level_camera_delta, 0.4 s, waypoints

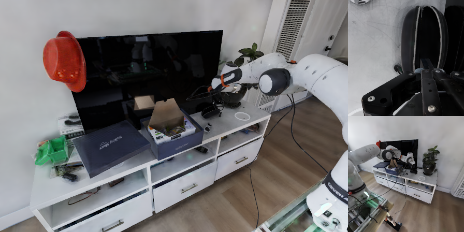R 317 628 1149, -12 95 27, -47 -30 83, 0. Camera 743, 0 54 84, 100 -1 0

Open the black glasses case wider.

R494528512513502501499
